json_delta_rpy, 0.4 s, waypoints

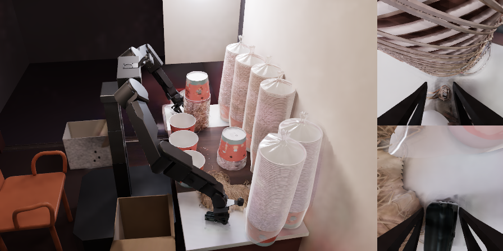R 391 -565 21, 24 -6 -97, -22 -97 0, 62. L 324 351 28, 50 -53 -68, -82 -54 -18, 44. Camera 80 -1607 1277, 11 82 -56, 99 -13 0

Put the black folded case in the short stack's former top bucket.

{"right": {"position": {"x": 0.0, "y": 0.1, "z": 0.0}, "grip": 0.61}, "left": {"position": {"x": -11.6, "y": 0.2, "z": 9.6}, "rotation": {"roll": 0.2, "pitch": 0.4, "yaw": 2.4}, "grip": 0.46}}
